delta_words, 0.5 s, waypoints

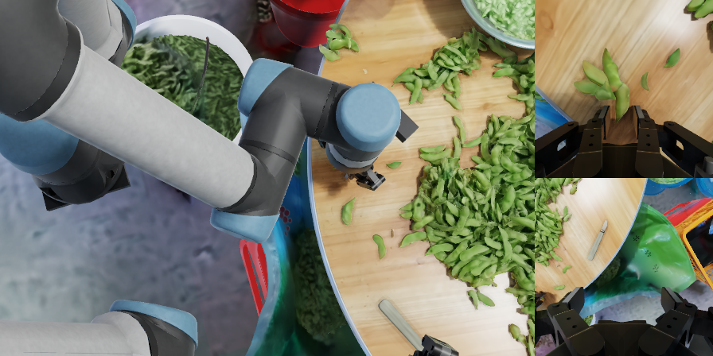R 147 752 -105, 0 100 -1, -39 0 -92, 85. L 121 1040 218, 0 100 1, 68 0 -73, 28. Camera 1061, 0 98 18, 100 0 0

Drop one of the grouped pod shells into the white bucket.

R right 0 L right 1 away 1 tipaway 0 close 28
